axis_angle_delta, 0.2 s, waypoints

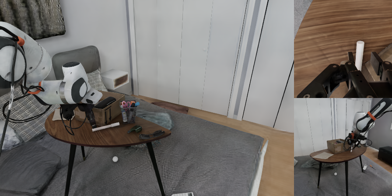R 600 154 51, 26 2 -96, 64 74 19, 35. Camera -92 -462 584, 83 38 -40, 41 -91 -1

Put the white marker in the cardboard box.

position: 0.9 0.4 -1.0; rotation: 0.97 0.13 0.22 1.3
